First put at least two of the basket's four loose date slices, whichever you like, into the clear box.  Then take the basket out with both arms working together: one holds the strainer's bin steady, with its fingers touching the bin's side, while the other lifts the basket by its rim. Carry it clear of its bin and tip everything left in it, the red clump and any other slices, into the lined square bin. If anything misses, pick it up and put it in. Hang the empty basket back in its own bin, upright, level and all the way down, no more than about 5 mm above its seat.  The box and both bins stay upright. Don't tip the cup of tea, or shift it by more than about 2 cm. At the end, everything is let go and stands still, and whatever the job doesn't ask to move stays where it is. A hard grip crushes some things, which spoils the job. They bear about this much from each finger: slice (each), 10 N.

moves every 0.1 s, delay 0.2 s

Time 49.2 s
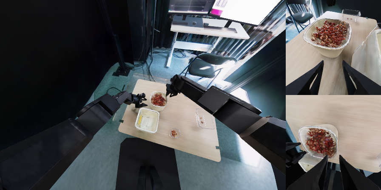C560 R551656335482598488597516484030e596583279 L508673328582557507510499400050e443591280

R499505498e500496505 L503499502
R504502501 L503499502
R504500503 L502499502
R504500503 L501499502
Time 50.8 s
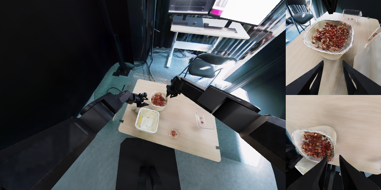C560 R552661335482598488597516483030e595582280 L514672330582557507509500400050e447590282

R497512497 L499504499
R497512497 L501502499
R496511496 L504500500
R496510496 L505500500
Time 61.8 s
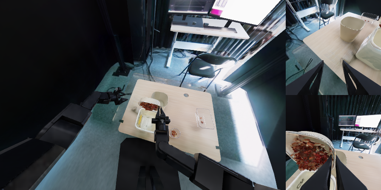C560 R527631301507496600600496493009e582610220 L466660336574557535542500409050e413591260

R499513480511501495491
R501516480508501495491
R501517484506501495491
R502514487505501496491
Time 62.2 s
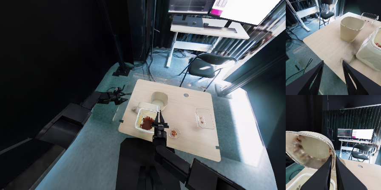C560 R525630294507473596599492491009e577611214 L466660336574557535542500409050e413591260

R504515493500502497491
R503513493500501498491
R502510493503501498491
R502512492502501497491
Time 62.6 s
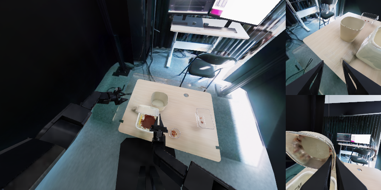C560 R524631291506464593599490490009e573612211 L466660336574557535542500409050e413591260

R501513491501501497491
R502512491502501497491
R503512493
R504512497
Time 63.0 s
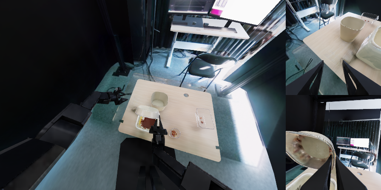C560 R523631288506456590599489488009e572612210 L466660336574557535542500409050e413591260

R504510498
R504510499
R504510499
R503507499
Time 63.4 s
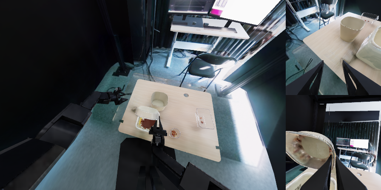C560 R524632287506457590599488488009e571612210 L466660336574557535542500409050e413591260

R502504499
R501502499
R501502499
hold
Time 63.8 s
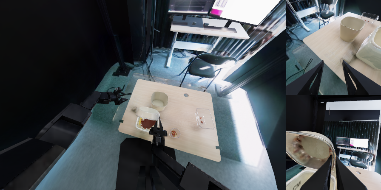C560 R524634287506458591598488488009e572612210 L466660336574557535542500409050e413591260

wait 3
R503498509493500502491
R505496518485500504491
R503484521487498506491
R502479524488497506491
R501477528488498506491
R502474529489498506491
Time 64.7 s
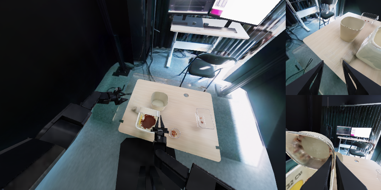C560 R527638292509489599599489490009e577611213 L466660336574557535542500409050e413591260

R502477527489498506491
R503479526489498506491e516496525
R504481526488499506491e515495526
R506482525488499506491
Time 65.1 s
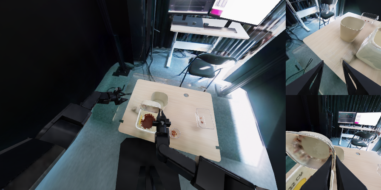C560 R529636302508515599600494492009e585610222 L466660336574557535542500409050e413591260

R507482526488498506491
R510485525488499505491
R509486523488499505491
R508490521486499506491
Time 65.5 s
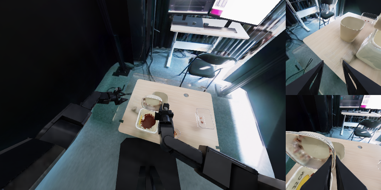C560 R533635310507539592600499493009e591607232 L466660336574557535542500409050e413591260

R509490521486500505491
R511491522487500505491
R512492523487500506491e513488522
R517493523487501504491
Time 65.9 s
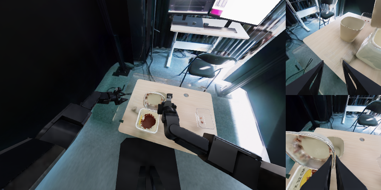C560 R536637315503563577600505493009e596603242 L466660336574557535542500409050e413591260

R517495523487501504491
R516496524487500504491
R520498523486501503491
R522501523485502503491
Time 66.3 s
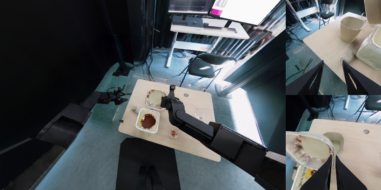C560 R540638320496581559599511491009e600598250 L466660336574557535542500409050e413591260

R522501524485502503491
R523502524485502502491
R522504522486501502491
R520506520487502501491
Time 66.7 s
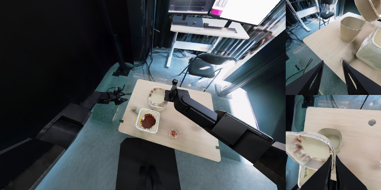C560 R546641325490593535598515488009e604593258 L466660336574557535542500409050e413591260

R516504514492502500491
R509505511
R504507507499501500491
R503508505
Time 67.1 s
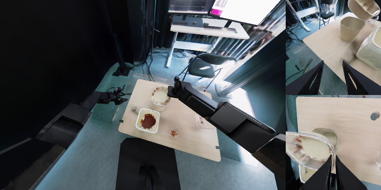C560 R551644329489597523598515486009e604589263 L466660336574557535542500409050e413591260

R502506505
R498505504
R497505504499500501491
R497505504
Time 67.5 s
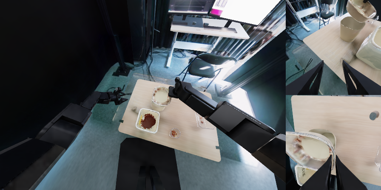C560 R553648331490597522598514484009e604589263 L466660336574557535542500409050e413591260

R498504504
R497501503
R497499503
R496498504
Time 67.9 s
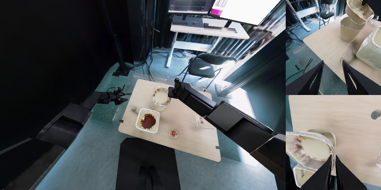C560 R553650331490597521598514484009e604590263 L466660336574557535542500409050e413591260

R496498503
R496497503
R496497503
R497498502
R498499501
hold
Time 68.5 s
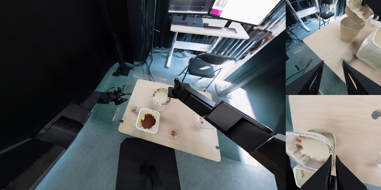C560 R553650331489597521598514484009e603590263 L466660336574557535542500409050e413591260

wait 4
R499502502500499500491
R499505503
R500507503500499500491
R501508503500498499491
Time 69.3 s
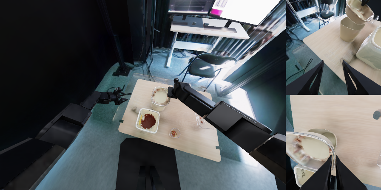C560 R552651331488597521598515485009e603590264 L466660336574557535542500409050e413591260

R502508503
R501508501
R500507498
R500506496
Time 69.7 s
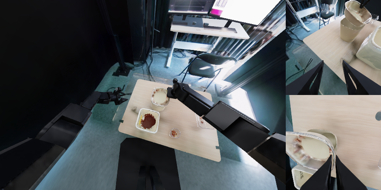C560 R551653332488597521598515487009e602591264 L466660336574557535542500409050e413591260

R501508494
R501509494
R501511494497500500491
R501514494496500500491
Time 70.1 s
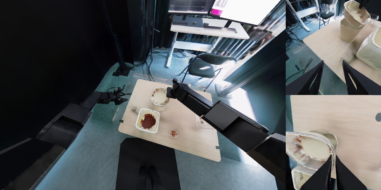C560 R551653333488597522598515487009e601591264 L466660336574557535542500409050e413591260

R503514497496500500491
R503510497497500500491
R504509499494501500491
R503510500492500501491
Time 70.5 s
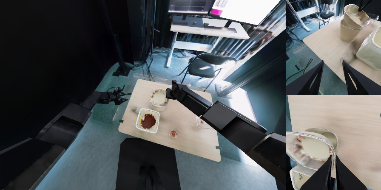C560 R551657332487597519598516487009e600591265 L466660336574557535542500409050e413591260

R503510503491500500491
R504509503491501500491
R504509504492500500491
R504510503492500500491
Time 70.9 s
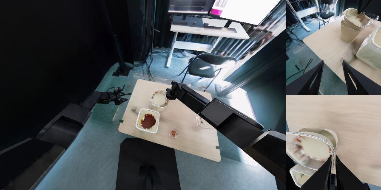C560 R551660332484598507597517485009e598590268 L466660336574557535542500409050e413591260

R505510503492501500491
R505508502493500500491
R505508502495500500491
R504509502495500500491
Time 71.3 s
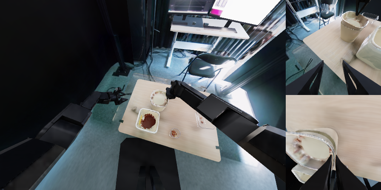C560 R551662333482598497597517483009e595589272 L466660336574557535542500409050e413591260

R504510501495501499491
R504509503495501499491
R503507502496500500491
R505507502
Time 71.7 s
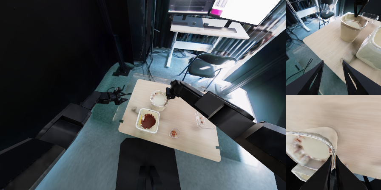C560 R551665333480598490597518482009e593588275 L466660336574557535542500409050e413591260

R504508502
R504509502498500499491
R504506502
R504503502
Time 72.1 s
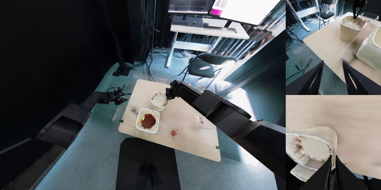C560 R552668334480597488597518482009e591588276 L466660336574557535542500409050e413591260

R504503500
R504503500
R504503500
R504503499
R504503498
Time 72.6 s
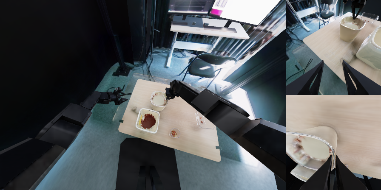C560 R552668335480597487597518482009e590587277 L466660336574557535542500409050e413591260

R503503498
R503502499
R503503498499500499515
R503502499500500499515
R503502498500501499513
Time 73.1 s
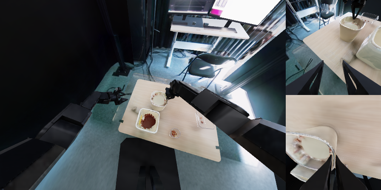C560 R552668335480597487597517482010e590587278 L466660336574557535542500409050e413591260

hold
R498498501
R498498502
R498498501
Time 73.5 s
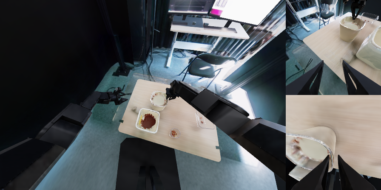C560 R553669334481597487597516481022e590587278 L466660336574557535542500409050e413591260

R498493502
R498487503
R502479505
R508473505
R518467504
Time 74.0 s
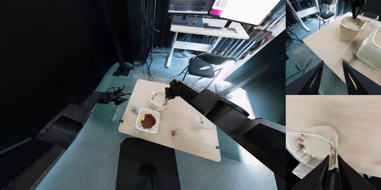C560 R551666334480597486597517481022e591587278 L466660336574557535542500409050e413591260

R522463502
R527464497
R529465494e539478492
R518479496e526483497
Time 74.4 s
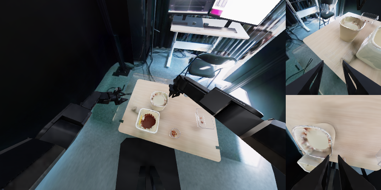C560 R558652333480597486597517481022e601583275 L466660336574557535542500409050e413591260

R509492499501498498500
R497498503
R494499503
R496498503
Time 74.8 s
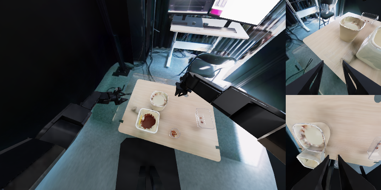C560 R564648331481597486597516480022e609578273 L466660336574557535542500409050e413591260

R497498503
R498499502
hold
hold
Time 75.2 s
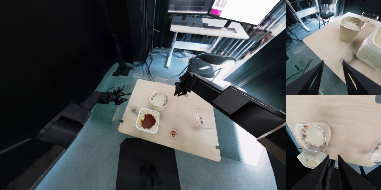C560 R564647332481597487597517481022e608578274 L466660336574557535542500409050e413591260

hold
hold
hold
hold
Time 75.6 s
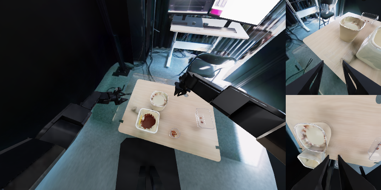C560 R563647332481597487597517481022e608578274 L466660336574557535542500409050e413591260

hold
hold
hold
hold
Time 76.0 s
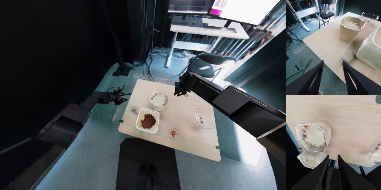C560 R563647332481597487597517481022e608578274 L466660336574557535542500409050e413591260

hold
hold
hold
hold
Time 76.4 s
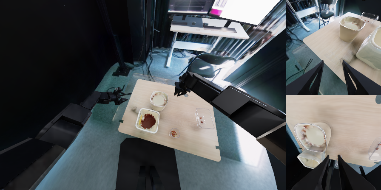C560 R563647332481597487597517481022e608578274 L466660336574557535542500409050e413591260

hold
hold
hold
hold
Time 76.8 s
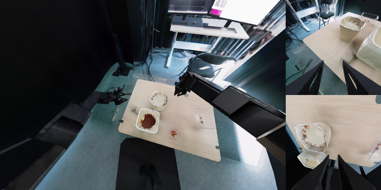C560 R563647332481597487597517481022e608578274 L466660336574557535542500409050e413591260

done
